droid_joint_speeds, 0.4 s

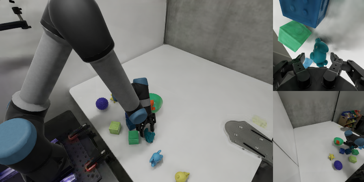R joints -195 -48 121 -153 -124 -107, 440 -123 47, -30 -50 -81, 94 0 -34, 71. Camera 162 -397 728, 45 57 -68, 75 -65 -5

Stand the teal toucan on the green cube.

[0.00, 0.00, 0.00, 0.00, 0.00, 0.00, 0.65]
